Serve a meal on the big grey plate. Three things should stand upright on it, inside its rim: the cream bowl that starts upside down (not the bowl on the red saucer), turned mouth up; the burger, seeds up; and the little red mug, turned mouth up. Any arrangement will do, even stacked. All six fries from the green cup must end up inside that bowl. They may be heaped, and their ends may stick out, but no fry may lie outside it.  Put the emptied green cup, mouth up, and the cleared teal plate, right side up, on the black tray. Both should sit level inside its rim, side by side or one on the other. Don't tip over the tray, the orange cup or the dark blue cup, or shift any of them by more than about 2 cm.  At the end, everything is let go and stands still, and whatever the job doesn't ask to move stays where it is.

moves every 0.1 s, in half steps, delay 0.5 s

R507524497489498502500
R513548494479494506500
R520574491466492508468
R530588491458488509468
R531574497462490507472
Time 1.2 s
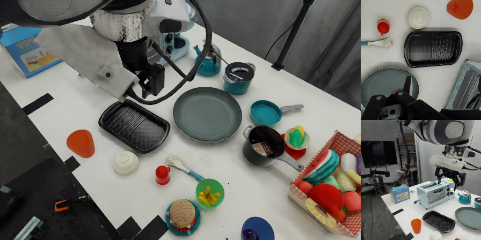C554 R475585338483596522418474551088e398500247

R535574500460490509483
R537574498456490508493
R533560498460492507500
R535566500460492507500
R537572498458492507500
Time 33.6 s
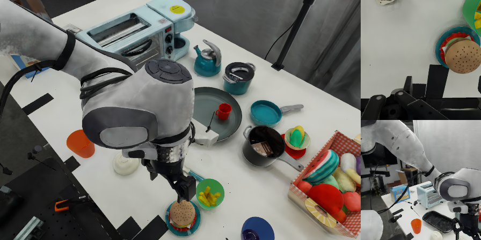C554 R495643301495599484575493435088e401511293

R518512501513500498500
R518510503513498498500
R518510503513498498500
R518510503513498498500
R515508507512496500500
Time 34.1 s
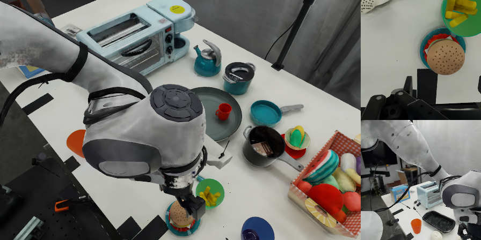C554 R500643295498600493570496429088e405509289

R510504510510496500500
R508502514508494499500
R505500515508494499500
R503500517508494501500
R503500515508494501500
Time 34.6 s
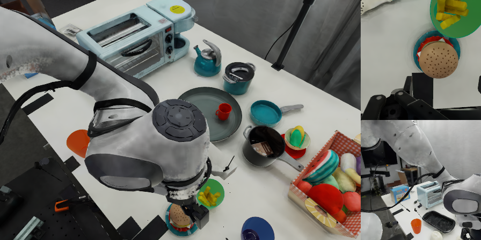C554 R503645292500600496568497427088e408509288

R504500513506496501500
R504498509506496501500
R505498507
R503496505
R504498503
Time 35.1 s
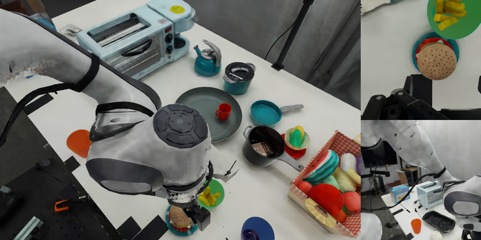C554 R503646292500600497568498427088e410508287

hold
hold
hold
R499500496
R499500496
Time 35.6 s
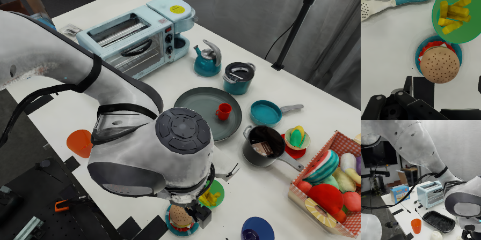C554 R504646294500600501570501429088e411508284

R499500496
R499500496
R499500496
R499500496
R499500496
R499500496
R499500496
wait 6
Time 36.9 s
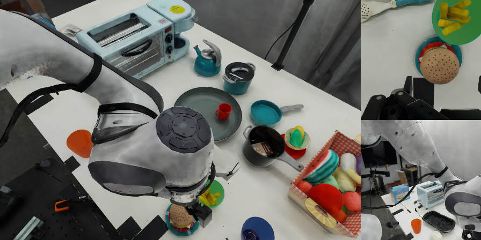C554 R504646294500600501570500429088e411508284

R500518500
R500536500
R502556498
R507562497
R513560496
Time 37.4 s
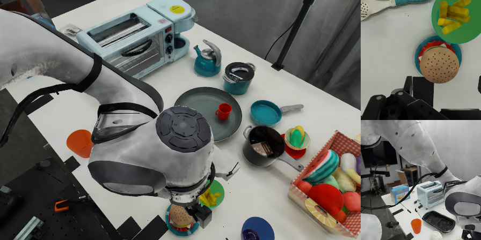C554 R504646294500600500570500429088e412508285

R515554495
R517546497499498494500
R516538499499498494500
R516532499499498494500
R516524501
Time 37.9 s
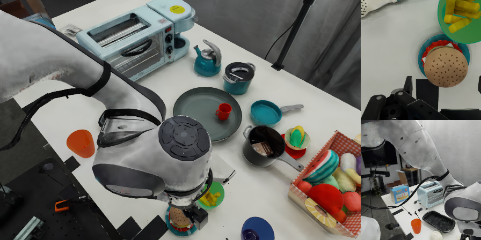C554 R502652294497600501569502428088e414510288

R516522501
R516522501503498494500
R514524501503498494500
R514520499
R514514499
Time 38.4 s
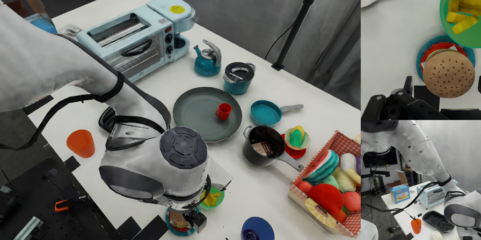C554 R502660293498600499569501428088e418514294

R514510501
R514506501
R514506502
R510506500
R506504499
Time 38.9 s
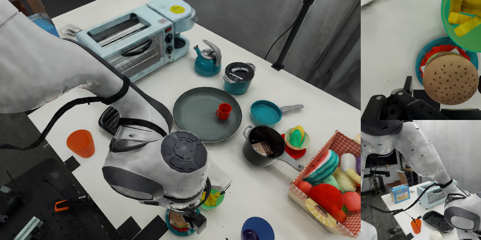C554 R502662293498600499569501428088e419516296

R502502500500500498460
R500500500500500500460
R500500502500500500460
R500500502500500500460
R496500499500500502460
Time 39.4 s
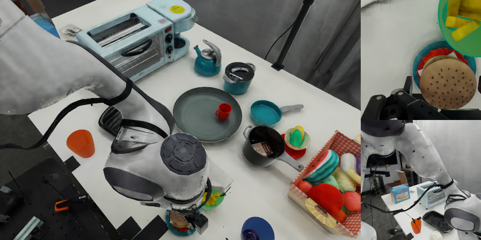C554 R504663293500600500570500428088e420516296

R494502499500500502460
R494502499500500502460
R494502499500500502460
R494502499
R494500499
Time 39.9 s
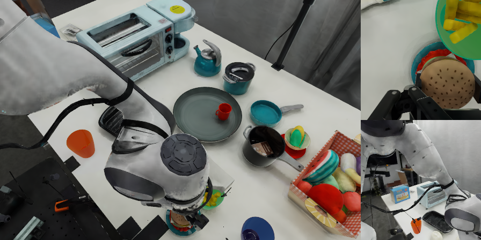C554 R504663294500600500570500428064e421516296

R494500499
R494500499
R494500499
R494500499
R496500499
R496500499
R496500499
R496500499
R496500499
R496500499
R494482497
R491464496
R489438494
R488416498
R485402505
R480398511508504499490
R486398542510498500490
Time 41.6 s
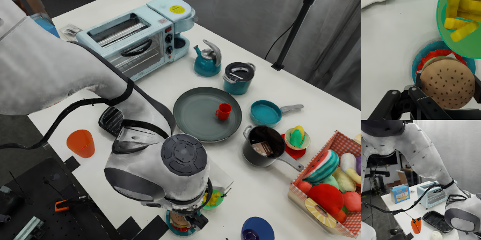C554 R504663293499600499570500429064e419515295

R495400572512492502490
R508420593510488502490
R521434599506486501490
R531444599502486498490
R530458572502492498490
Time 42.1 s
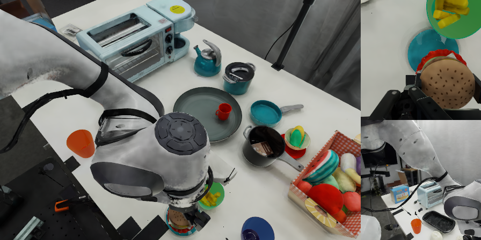C554 R503648291501600495571496430064e411510290

R533468575502492498490
R537474578502492498490
R541476589500488498490
R538476570500492498490
R540480572498492498490
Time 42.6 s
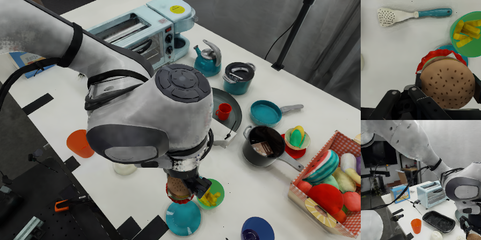C554 R503636306499600499578500437064e406507284

R541484576499490496490
R543488591499488496490
R538490574499490496490
R539494578499490496490
R542496583501488496490
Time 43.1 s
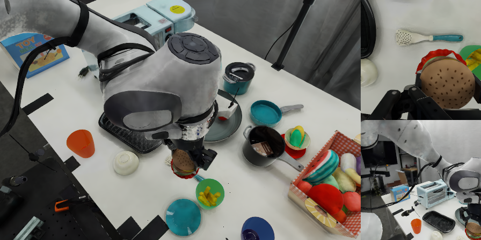C554 R506634320498600500583502444064e409509288

R546494596500486498490
R541494576500488498490
R542494581500488498490
R543496587501486496490
R545494600503484496490
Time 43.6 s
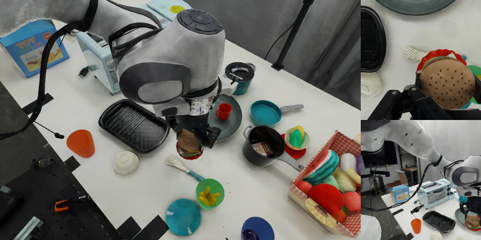C554 R509633332499600499586501449064e410513294

R540494582503486496490
R539496586502486498490
R541496591502486498490
R544496603502484498490
R540496584502488498490
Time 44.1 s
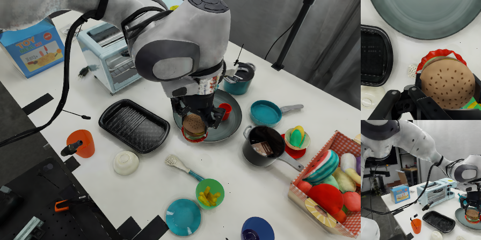C554 R513633348499600499590500457064e413520303

R539502586502486498490
R541508591502486498490
R540510597504484499490
R541520601504482499490
R542532603502482498490
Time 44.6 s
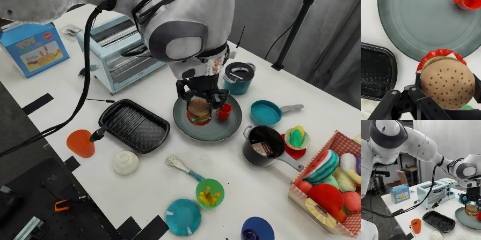C554 R517633360499600499593501465064e416526309

R539530588502484498490
R538544584503484496490
R534552581505482497490
R532562581504482499490
R531566579504482499490
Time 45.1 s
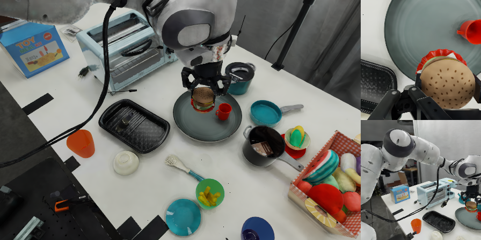C554 R520636374499600499596501473064e422535315

R529546562504488499490
R527544556504488499490
R523536551504490499490
R518526546506492499490
R515524539506494499490
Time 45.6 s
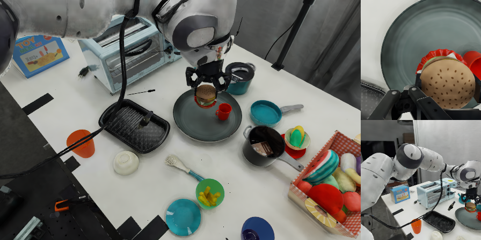C554 R524646385499600498598500483064e429548320

R512522533506496499490
R509514528506496499490
R510512526506498499490
R510510526508498499490
R510510526508498499490
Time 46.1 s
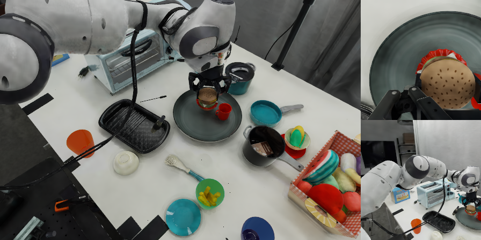C554 R526656391500600497599500488064e434559322

R510510524508498499490
R510512524508498499490
R510512524509498497490
R512508526509498497490
R512502526509498497490
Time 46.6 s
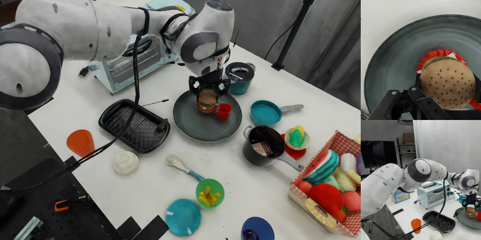C554 R526660392499600496599500489064e435563322

R512502526509498497490
R512502524509498497490
R512502524509498497490
R512502524509500497520
R510502522507500497520
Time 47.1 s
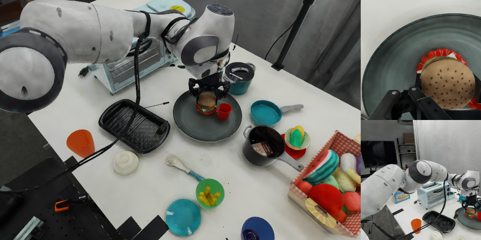C554 R526662392498600496599501489064e436564322

R509502516505500497520
R506500509502500498512
R503498505
R500496502
R498496500
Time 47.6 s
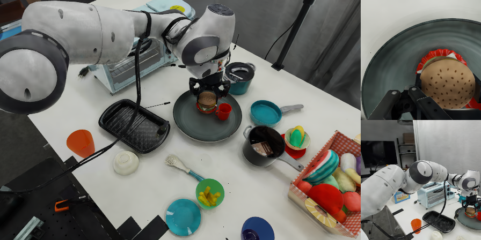C554 R527663394499600499599501490072e437565322

R498496498
R496498497
R496498497
R496498497
R496498497
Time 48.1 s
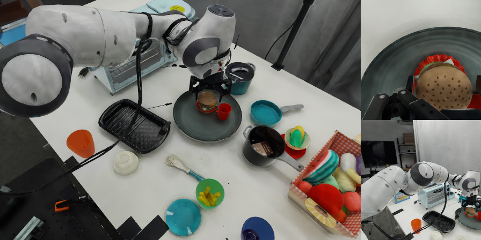C554 R528663395500600500600500490084e437566322

R496498497
R496498497
R496498497
R496498497
R496498497
R496498497
R496498497
R496498497
R496498497
R496498497
R496498497
R496498497
R496498497
R496498497
R498496498
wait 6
R500480500
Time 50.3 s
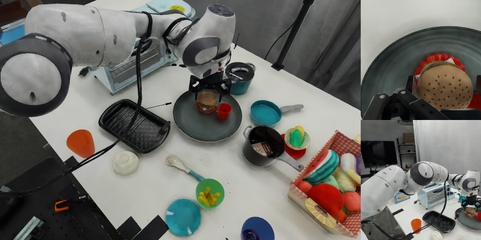C554 R528663395499600500599501489084e437566321

R502460500
R501428494
R501404484500502500500
R497392451503510507460
R490388419506518513460
R487406402509520516460
R482424397511520518460
R477440402511518518460
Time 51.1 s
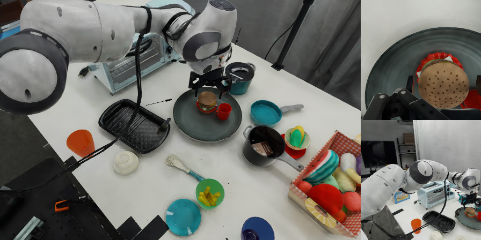C554 R527656395499600501599501489084e436561320

R476464433510512512461
R477476435510512512471
R480482429512512510482
R484482418512514510492
R494482434511510506500
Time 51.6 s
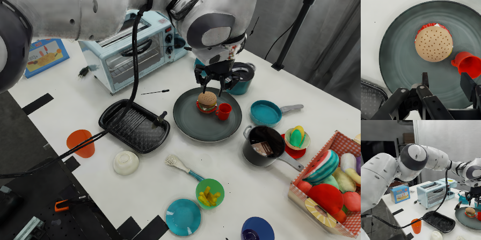C554 R527638380491599505597510476038e433545316

R496482432513512506500
R496484430515514507500
R496488418515516507500
R503490438511512504500
R504488434513512504500e502460456
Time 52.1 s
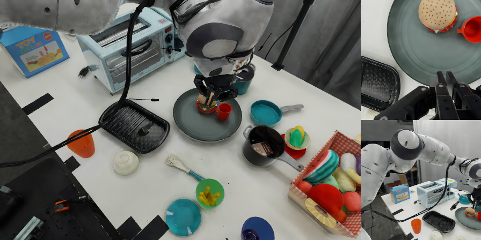C554 R523635366483598510593520468009e431535310

R506488432513514504500e505460452
R509488418515516505500
R513488437514512501500
R514486433514514501500
R514486431514516501500
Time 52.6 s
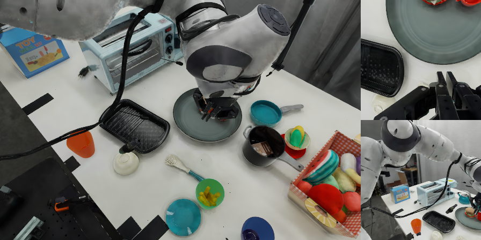C554 R520635353477596515588528461009e430528304

R514488419516518503500
R520488436512514500500
R519486430514516501500
R517484426514516502500
R515484415513518504500
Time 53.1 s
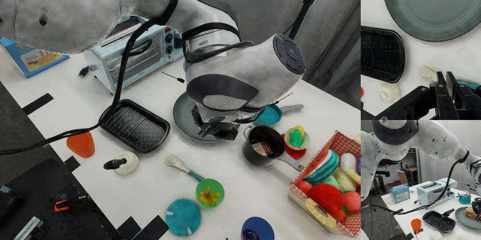C554 R517634339471593522581536454009e430522297

R518484432512514502500
R517484428513514504500
R515484426513516504500
R516484413513518506500
R519484430512514502500
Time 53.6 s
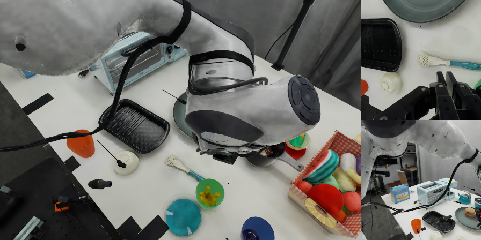C554 R515635326468590529575542449009e431518291

R519490426512516502500
R520498424511518504500
R518506414513520506500
R523504429509516504500
R525518427509516504500
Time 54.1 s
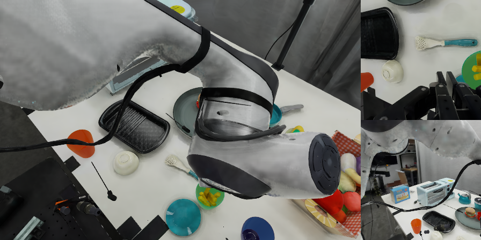C554 R513635310465586537565551444009e433516285

R527534428509518504500
R526550421509520506500
R530548434506514503500
R530560436505514505500
R533568443505514505500
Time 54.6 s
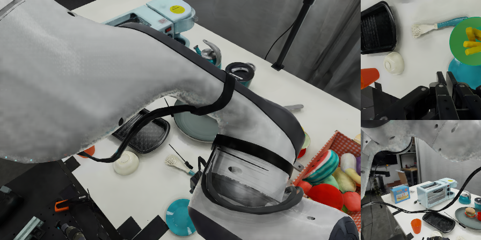C554 R510636298463580546555559441009e437516281

R533574443505514505500
R534568445503512505500
R533564453502510502500
R535556464502508500500
R538550472
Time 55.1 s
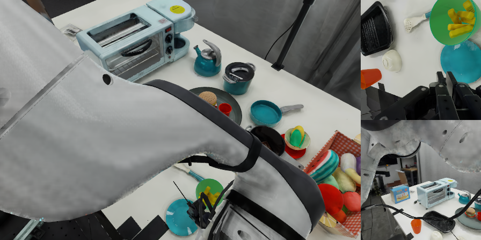C554 R509643289463575555544566440009e443520280

R537544476500504498500
R539538476
R539534476
R539530475501502496500
R537530474
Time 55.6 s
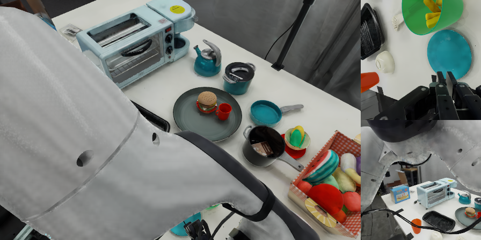C554 R507654283464571560536570439009e449526280

R537530474500502498500
R537528476
R538522478
R538518478
R540514481499500494500
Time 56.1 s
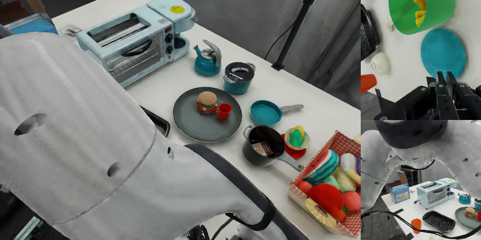C554 R507658283464570561534571438009e452529281

R540514481499500494500
R534512482
R525510486
R513506494
R506502501
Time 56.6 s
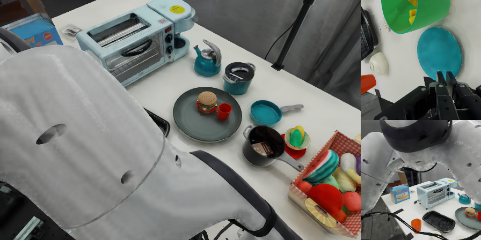C554 R507660282463570562533572438009e454531281

R499498504
R497496504
R498496502
R496496501
R496496501
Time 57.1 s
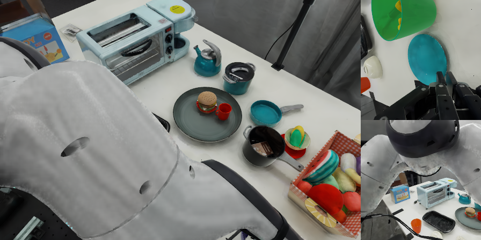C554 R512662279465571561534571438009e457533281

R496496501
R496496501
R496496501
R496496501
R496496501
R496496501
R498496500
R498494500
R500494498
R500496498
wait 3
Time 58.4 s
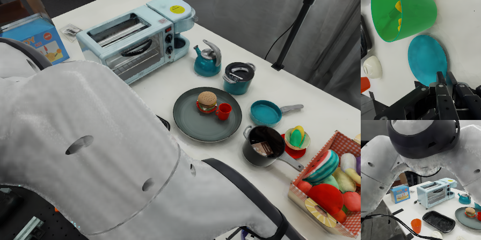C554 R511662280464571561534571438009e457534281

hold
hold
R500508500
R500512500
R500518502
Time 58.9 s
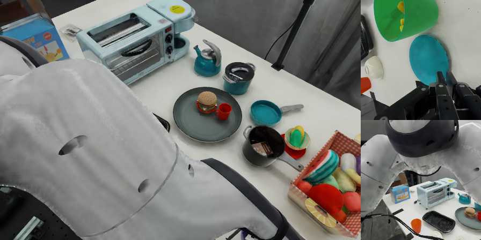C554 R511661280465570562534571439009e456533281

R500526502
R502532502
R503538505
R505544505
R506550503
R506552503
R508552501
R508542499
R511534498
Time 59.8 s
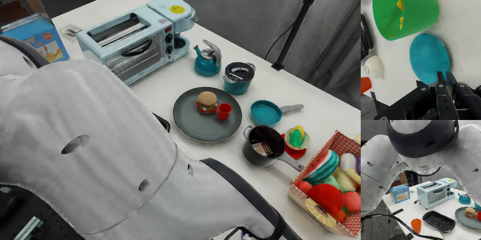C554 R510662280465570562534571438009e456533281

R513528496
R515524497
R512524500
R509522504
R505516505
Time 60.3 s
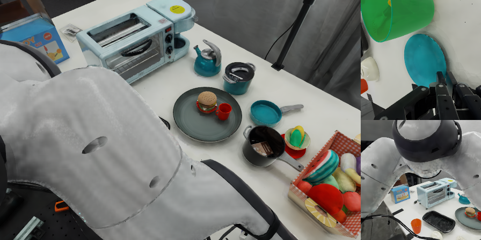C554 R509667281464570561533571438009e458536282

R503510507
R503510507
R500510510
R500510512
R497510516
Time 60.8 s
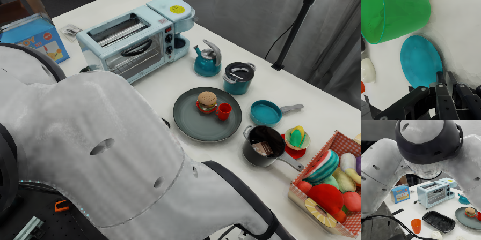C554 R510668281465571561534571438009e458537283

R495510515
R493510517
R493510515
R493510515
R494510511
R494510511
R494510509
R493510507
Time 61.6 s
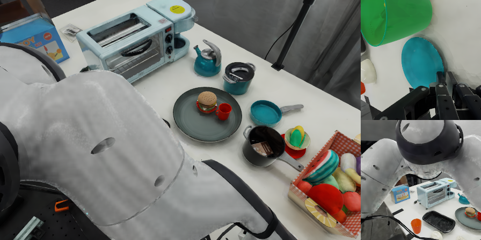C554 R510669283465570562534571438009e458537283

R500500500
hold
R500498498
hold
R498500500
